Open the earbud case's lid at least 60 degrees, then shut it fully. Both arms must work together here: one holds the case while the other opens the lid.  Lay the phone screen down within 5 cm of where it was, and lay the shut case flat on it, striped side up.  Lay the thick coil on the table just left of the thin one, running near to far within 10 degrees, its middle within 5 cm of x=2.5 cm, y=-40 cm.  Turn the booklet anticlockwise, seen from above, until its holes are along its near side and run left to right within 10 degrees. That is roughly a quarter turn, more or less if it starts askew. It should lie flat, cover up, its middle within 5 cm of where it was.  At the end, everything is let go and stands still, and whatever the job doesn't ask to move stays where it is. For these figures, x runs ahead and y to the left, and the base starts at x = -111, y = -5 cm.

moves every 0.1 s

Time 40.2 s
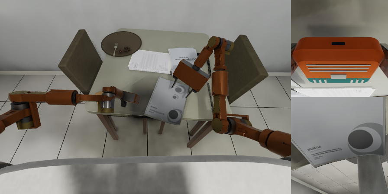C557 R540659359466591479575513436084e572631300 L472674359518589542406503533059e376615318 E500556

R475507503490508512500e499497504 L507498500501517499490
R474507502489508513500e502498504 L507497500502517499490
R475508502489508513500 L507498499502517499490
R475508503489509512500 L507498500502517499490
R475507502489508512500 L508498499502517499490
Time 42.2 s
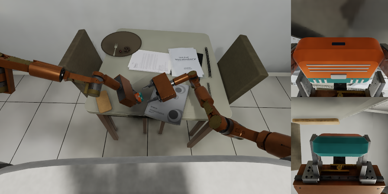C557 R494669360409531471531501405084e569629300 L485671358552584516470501595059e367584336 E500556

R496501499 Le506483508
R495501499 Le507480510
R494501498
R495501498
R495500498e505502500
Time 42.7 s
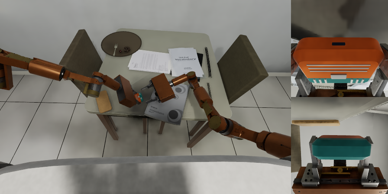C557 R492670360409531471531501405084e569629300 L484671358552584516470501595059e368580338 E500556

R495500499e506502501 Le506486506
R496501499 Le506486506
hold
hold
hold
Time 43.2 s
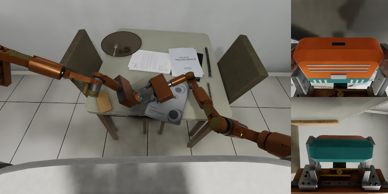C557 R491670359409531471531501405084e570630300 L484671358552584516470501595059e369577339 E500556

hold
hold
hold
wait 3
R498501498
R496502497
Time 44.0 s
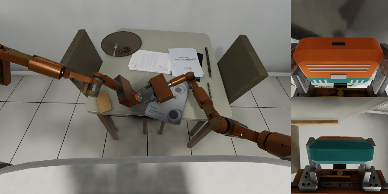C557 R490671359409531471531501405084e570630299 L484671358552584516470501595059e369577339 E500556

R498502499
R497501499
R496502498
R497501498e507503500
Re507502501
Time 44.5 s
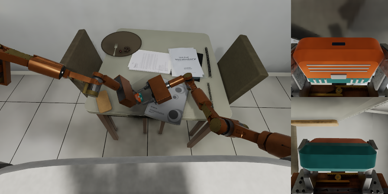C557 R488671358409531471531501405084e570630299 L484671358552584516470501595059e369577339 E500556

hold
hold
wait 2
R500500500500500500495
R500500500500500500495
R500500500500500501493
